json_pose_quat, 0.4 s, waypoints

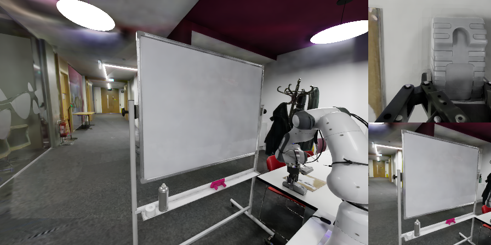R 341 -426 17, -12 1 -99, 1 100 1, 56. Camera -37 808 639, 86 -50 -14, -50 -87 4
{"arm": {"position": [0.341, -0.426, 0.017], "rotation": [0.061, -0.004, -0.998, -0.005], "gripper": 0.056}}

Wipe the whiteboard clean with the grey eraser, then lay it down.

{"arm": {"position": [0.341, -0.427, 0.018], "rotation": [0.061, -0.008, -0.998, -0.001], "gripper": 0.023}}
